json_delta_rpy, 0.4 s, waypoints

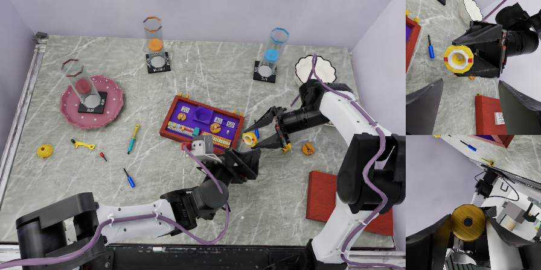R 321 -152 134, -11 84 -53, -75 -42 -51, 43. L 264 -123 165, 89 -44 -11, -19 -58 79, 70. Camera 11 12 851, 40 -4 -92, 1 -100 5

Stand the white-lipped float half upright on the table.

{"right": {"position": {"x": -11.2, "y": 1.3, "z": 16.2}, "rotation": {"roll": 1.7, "pitch": 3.5, "yaw": -1.1}, "grip": 0.32}, "left": {"position": {"x": 1.9, "y": 1.9, "z": -2.0}, "rotation": {"roll": -0.2, "pitch": 0.0, "yaw": 0.4}, "grip": 0.78}}
